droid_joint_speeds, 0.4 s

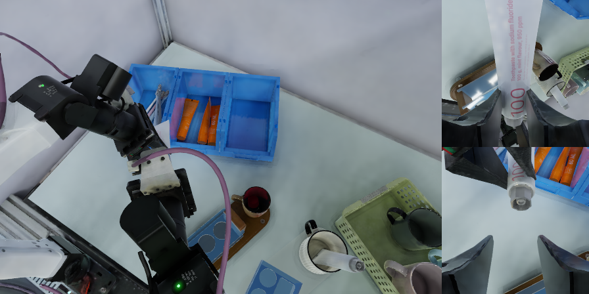R joints 68 106 87 -9 19 10, 247 171 221, 62 65 -44, 73 -69 0, 47. L joints -1 83 78 -63 14 -61, 306 230 217, 37 -26 -89, 75 -48 46, 23. Camera 149 -28 770, 38 24 -89, 52 -86 -2

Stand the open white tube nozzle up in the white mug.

[-0.03, 0.13, 0.13, 0.01, -0.04, -0.02, 0.44, 0.00, 0.00, 0.00, 0.00, 0.00, 0.00, 1.00]
